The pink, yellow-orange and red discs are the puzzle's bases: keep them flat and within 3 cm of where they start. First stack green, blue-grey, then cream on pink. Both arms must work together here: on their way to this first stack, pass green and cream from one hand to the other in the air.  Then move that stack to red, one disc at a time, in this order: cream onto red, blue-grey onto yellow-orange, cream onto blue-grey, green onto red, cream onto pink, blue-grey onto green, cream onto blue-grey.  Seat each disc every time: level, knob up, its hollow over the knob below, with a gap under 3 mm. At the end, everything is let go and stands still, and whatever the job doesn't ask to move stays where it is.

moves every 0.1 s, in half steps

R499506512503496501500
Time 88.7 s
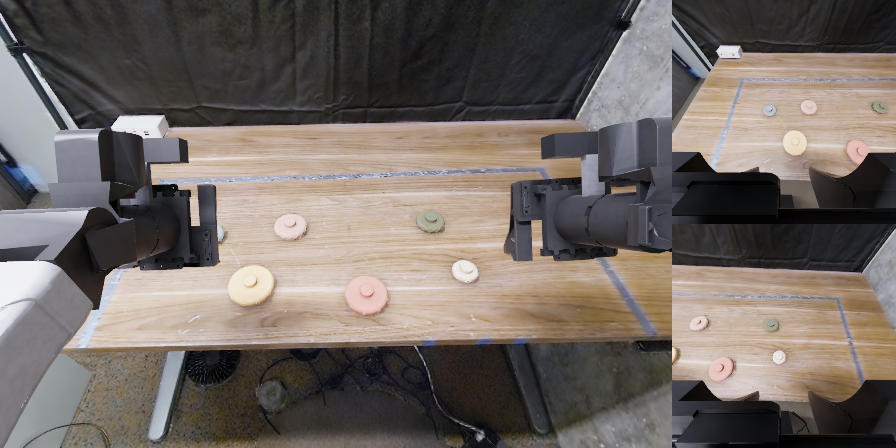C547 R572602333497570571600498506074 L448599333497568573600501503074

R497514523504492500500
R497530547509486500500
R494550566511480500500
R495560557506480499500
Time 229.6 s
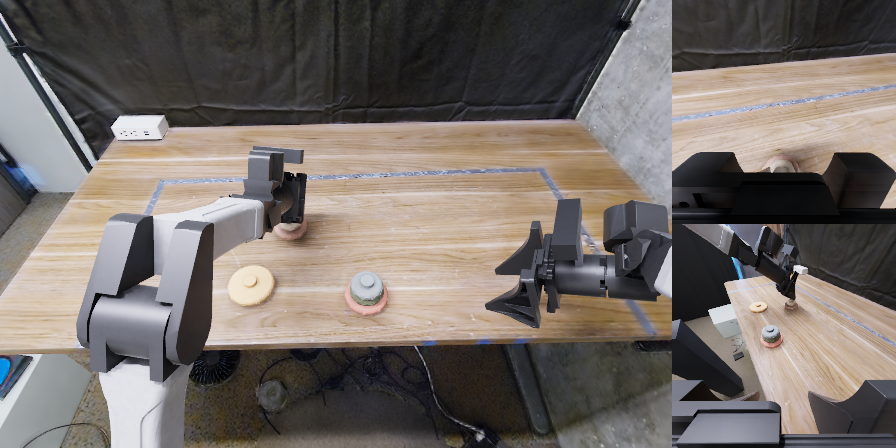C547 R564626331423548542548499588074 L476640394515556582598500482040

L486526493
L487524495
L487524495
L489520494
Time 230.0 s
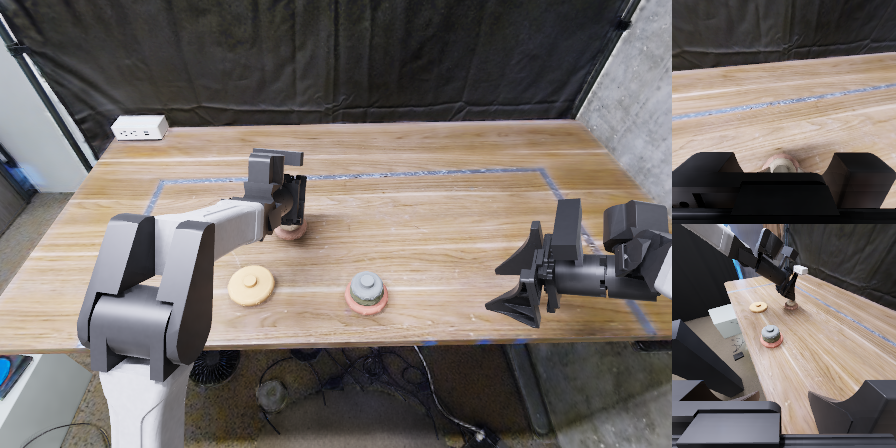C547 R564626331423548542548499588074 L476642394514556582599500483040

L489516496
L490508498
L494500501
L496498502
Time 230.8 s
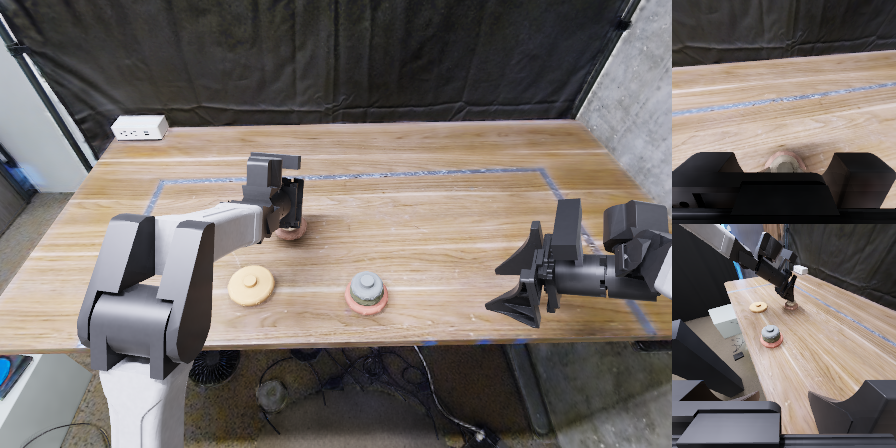C547 R564626331423548542548499588074 L474643394512557581599500484034

L503490503502502499460
L502488505502502499473
L503484507504500500478
L503466507506500499478
L502448510510500498478
L502410510518502496490
L503374512524502496490
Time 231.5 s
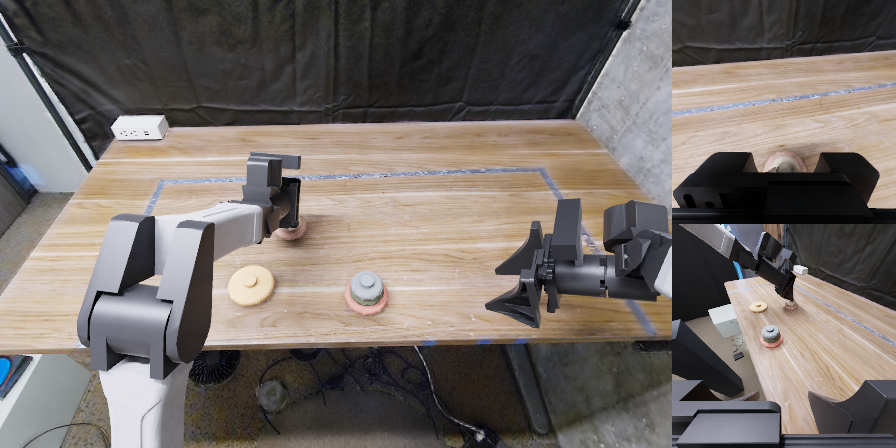C547 R564626331423548542548499588074 L474643394513556582599500484023

L522352486527506497490
L538342457529512496490
L553376432521516497490
L564414428514520498490
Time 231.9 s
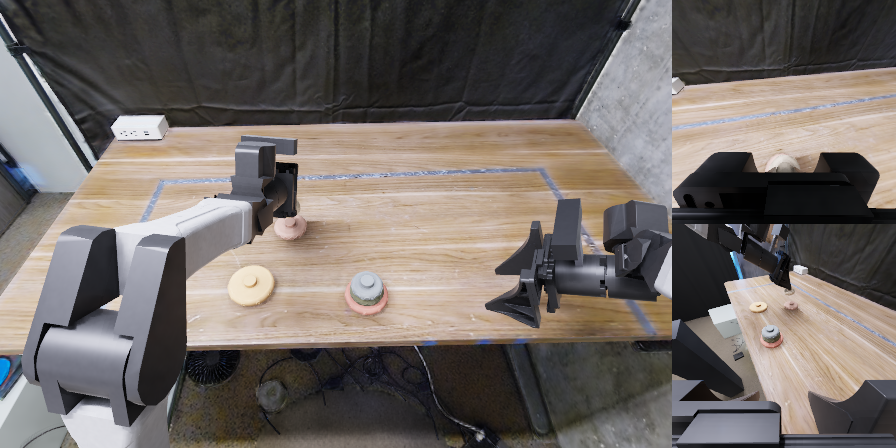C547 R564626331423548542548499588074 L476627387515549586598500482023

L572446426508522499490
L556466444504518500490
L549466443504518500490
L550456440506520499490
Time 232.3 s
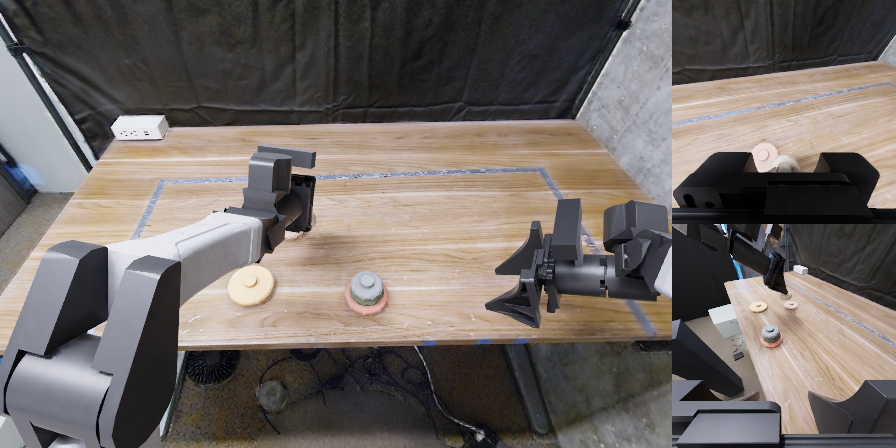C547 R564626331423548542548499588074 L484627377522551583597500475023

L557452426506522499490
L551448442510520498490
L554450441508520499490
L553458437506520499490
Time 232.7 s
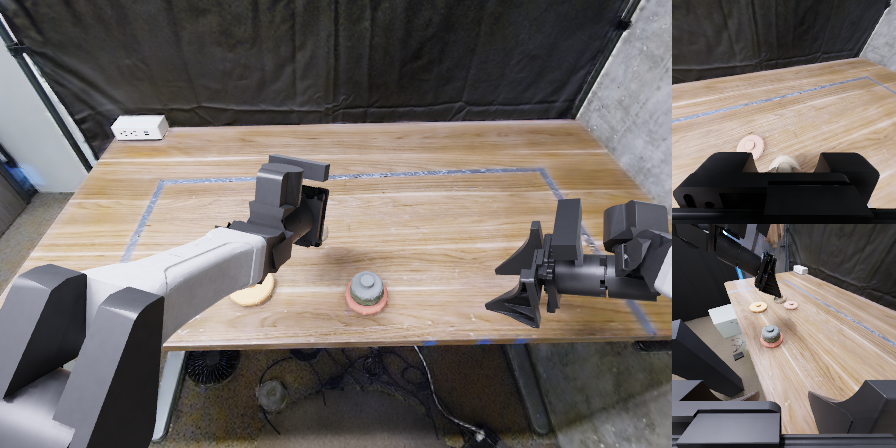C547 R564626331423548542548499588074 L491626367528551581595499468023

L557462426505522502490
L549464439507518501490
L548464437504518500490
L547468433504518500490
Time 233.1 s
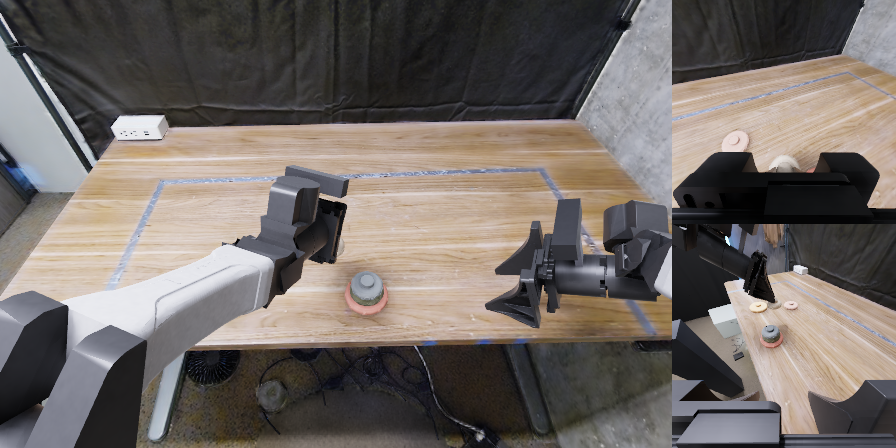C547 R564626331423548542548499588074 L499624358535551579592499460022

L549470423503520501490
L541472436503516501490
L538478443503514501490
L531486451501512502490
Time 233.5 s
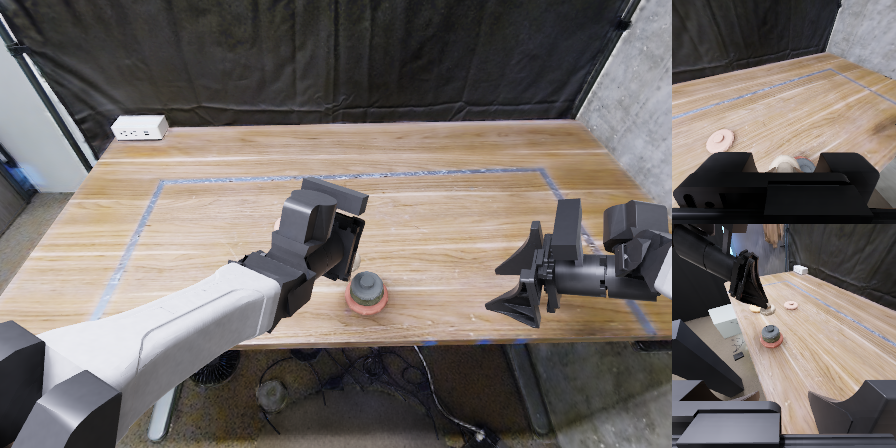C547 R564626331423548542548499588074 L506624349541551575588499452022

L529494452501512502490
L527490457503510501490
L524484465503508501490
L518476477506506499490
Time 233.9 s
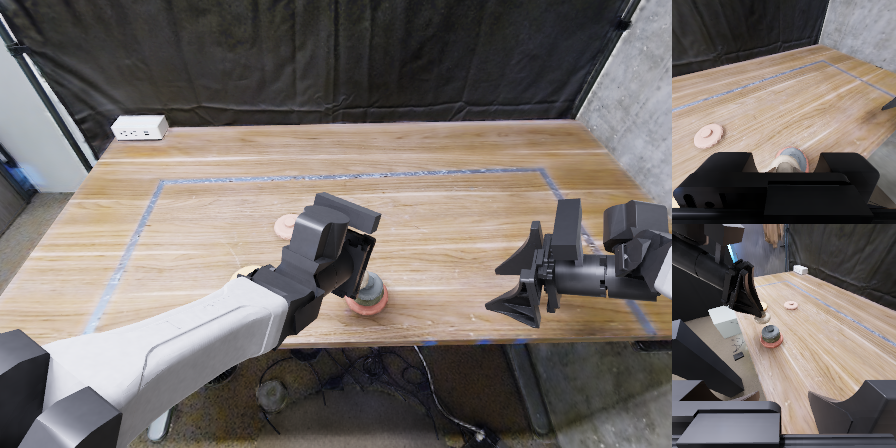C547 R564626331423548542548499588074 L509627343544554572586500448022

L514476487505504498490
L509482491505502498490
L509486496505502498490
L512490497507502497490
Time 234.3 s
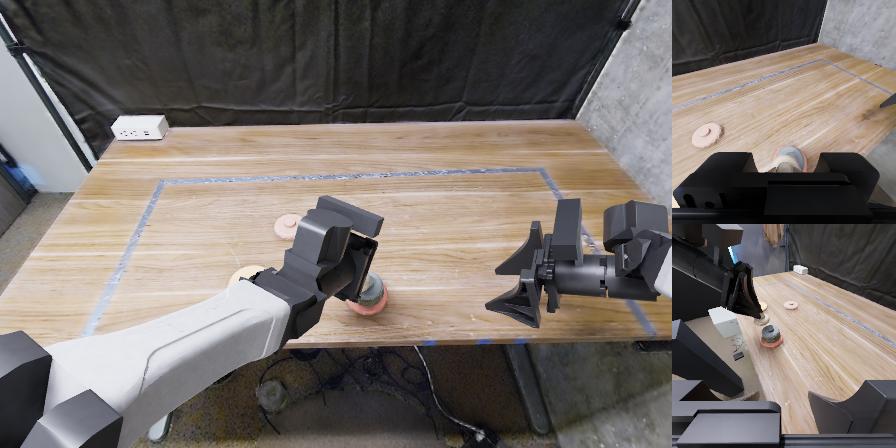C547 R564626331423548542548499588074 L510628342544555572585500448022

L513492499507504497490
L513492499507504497490
L513488501505504498490
L513488501505504498490
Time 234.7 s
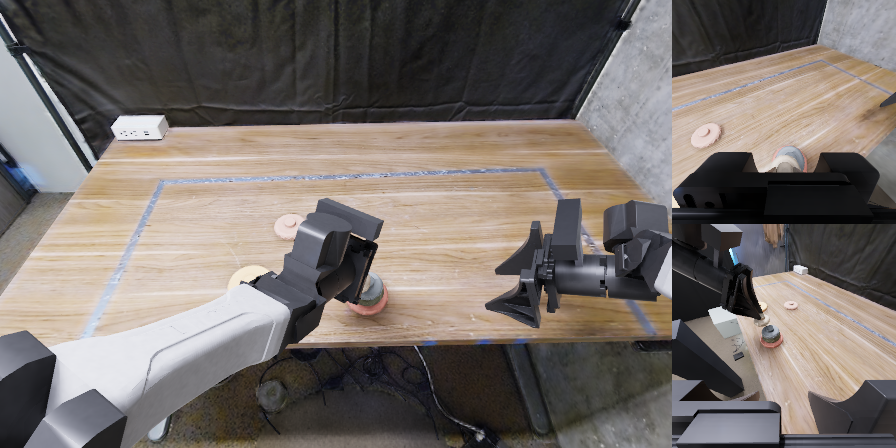C547 R564626331423548542548499588074 L510629342544553572585500448022

L513488499
L513488499
L512490497
L510490498
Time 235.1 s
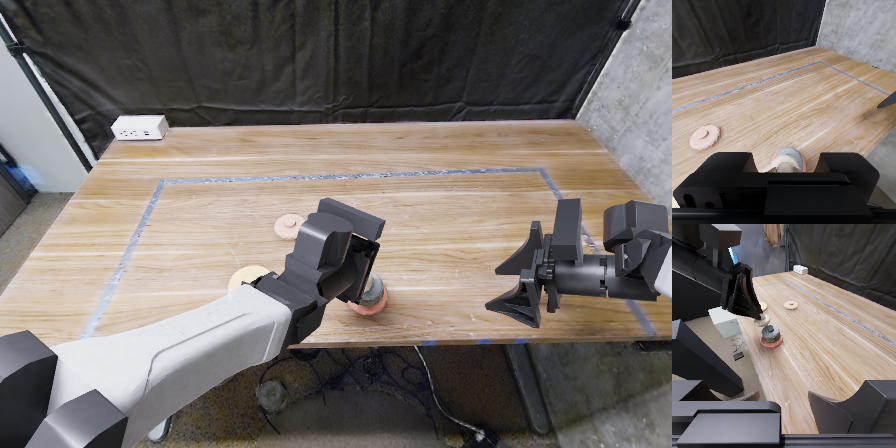C547 R564626331423548542548499588074 L511628342545552572585500447022

L506492499
L501492502
L500494500
L500494500
L498494501
L498494501
L498494501
L498494501
L498494501
L498494501
L498496501
L500496500
L507498506
L514502511
L514502511
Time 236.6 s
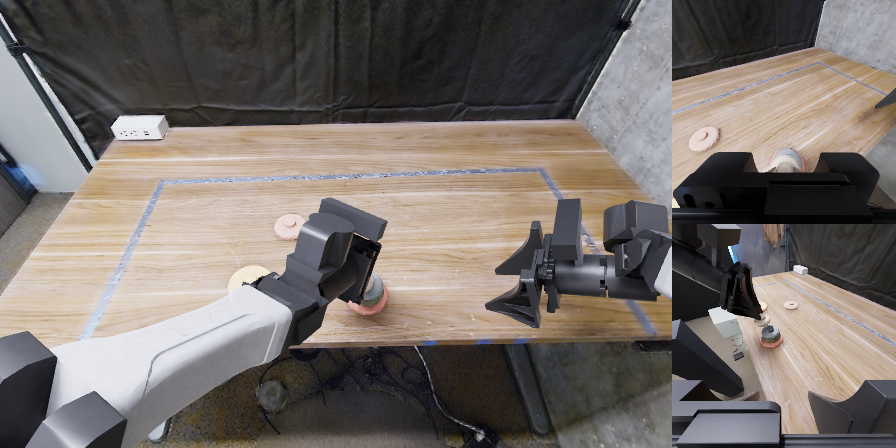C547 R564626331423548542548499588074 L511628342545552573585501447022

L520506515498502501490
L522508519
L524512520
L520516515
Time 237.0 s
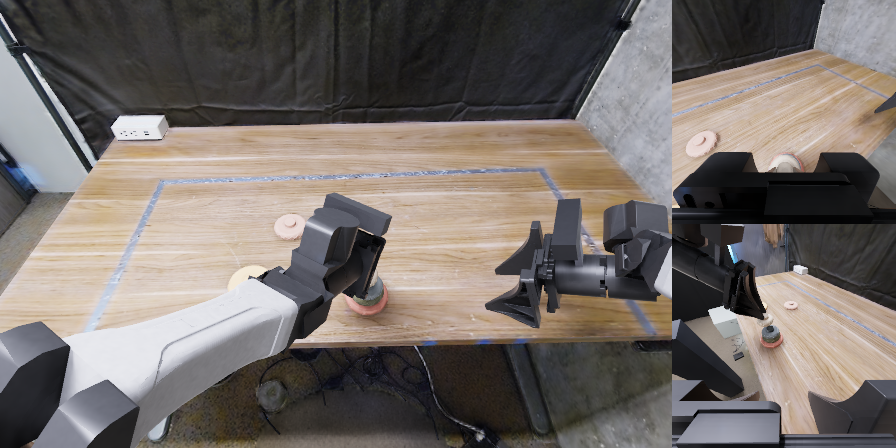C547 R564626331423548542548499588074 L513627344546551573584501446022

L516524512495502502490
L514526511495500502490
L513524510495500502490
L510518509
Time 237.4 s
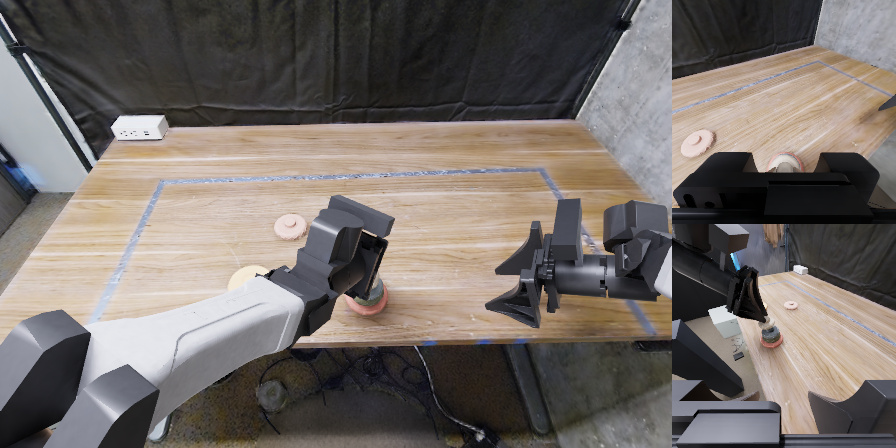C547 R564626331423548542548499588074 L514629344546553572584501446022

L510512509
L510510509
L510510507
L510512507
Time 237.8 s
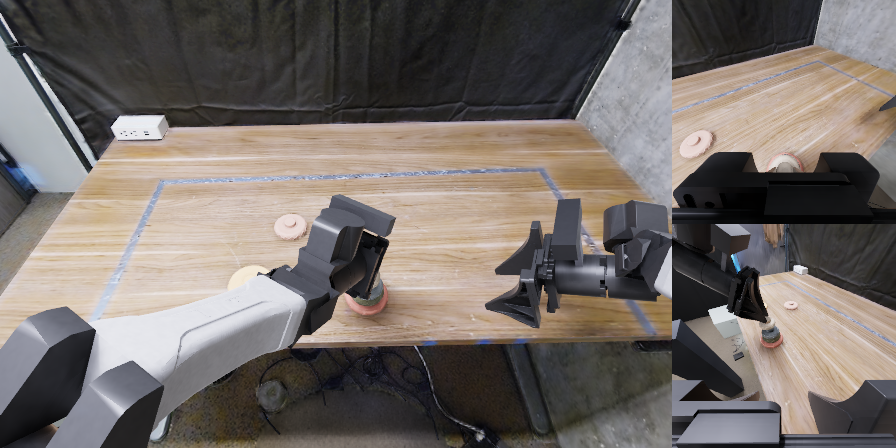C547 R564626331423548542548499588074 L515630345546553571584501446022

L507510506
L505508502
hold
hold
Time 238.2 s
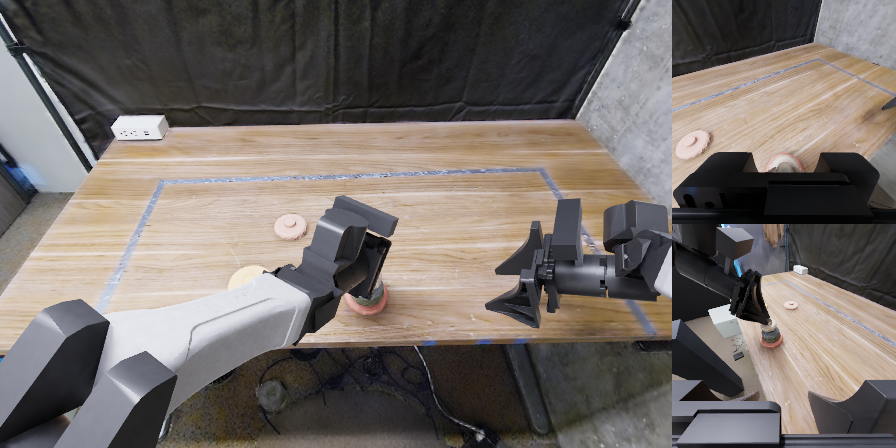C547 R564626331423548542548499588074 L515631345545554571584501446022

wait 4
L499508498498500501490
L499514498496500502490
L499522498495500502490
L499524498495500502490
L499518498
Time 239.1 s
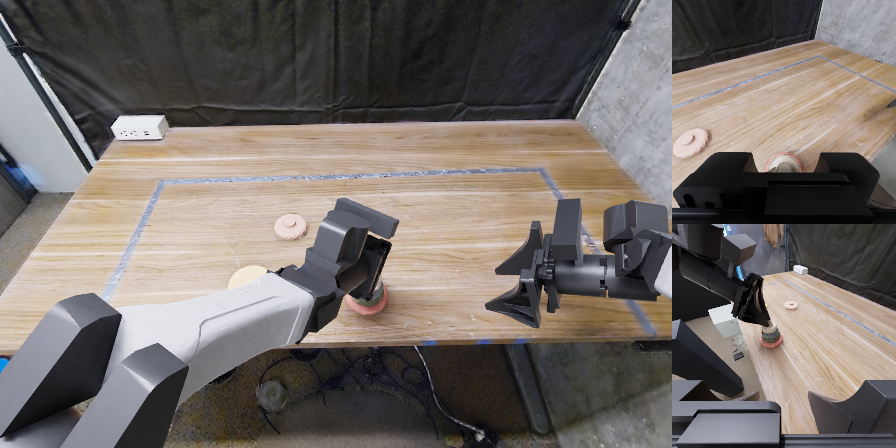C547 R564626331423548542548499588074 L515633346545555570584501446022

L498514496
L498512496496500502490
L498512495
L498502496498502501520
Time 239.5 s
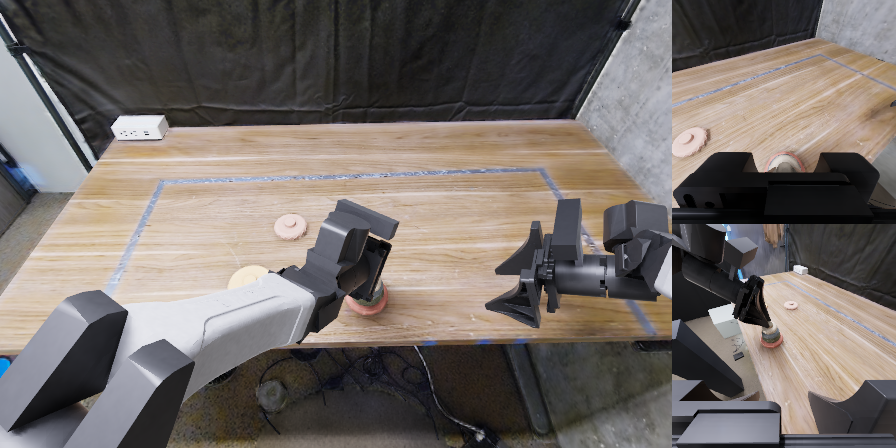C547 R564626331423548542548499588074 L515634346544556570584501446023

L498492496500502500520
L498474496503502497540
L496460495506500495534
L496424495516500491523
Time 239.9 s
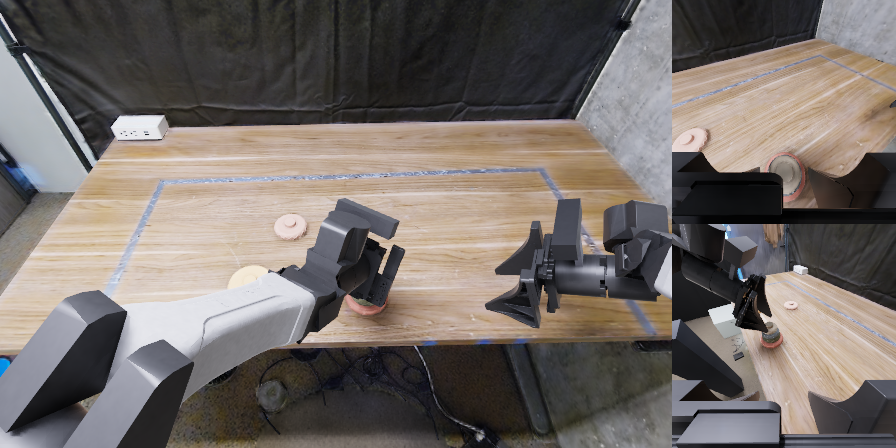C547 R564626331423548542548499588074 L516633346545555571584501446073

L495388494522500486500
L479376468517500488500
L464386444506502495500
L455426428493502503500
